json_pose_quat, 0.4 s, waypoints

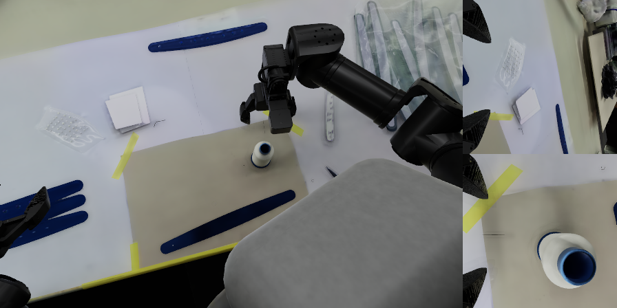R 422 -125 25, -14 3 -99, 19 98 0, 92. L 385 454 216, 77 -28 -58, -37 -93 -4, 92. Camera 155 63 860, 24 -8 -97, -30 -95 0
{"right": {"position": [0.422, -0.125, 0.025], "rotation": [0.070, -0.096, -0.993, -0.006], "gripper": 0.092}, "left": {"position": [0.385, 0.454, 0.216], "rotation": [0.070, 0.871, -0.176, 0.454], "gripper": 0.092}}

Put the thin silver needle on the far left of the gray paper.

{"right": {"position": [0.423, -0.126, 0.022], "rotation": [0.071, -0.096, -0.993, -0.008], "gripper": 0.031}}
